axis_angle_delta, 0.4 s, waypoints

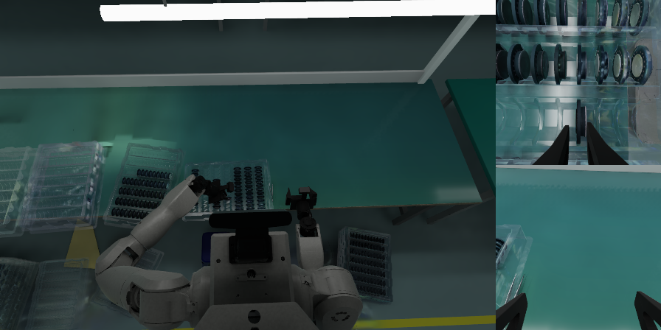R 455 -247 129, 93 1 -37, 2 -100 3, 89. L 457 97 47, 2 -53 -85, -100 -4 0, 15. Camera -17 19 1361, 44 -2 -90, -2 -100 2

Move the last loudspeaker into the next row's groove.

right position: -0.1 0.0 -0.2
left gripper: 0.0
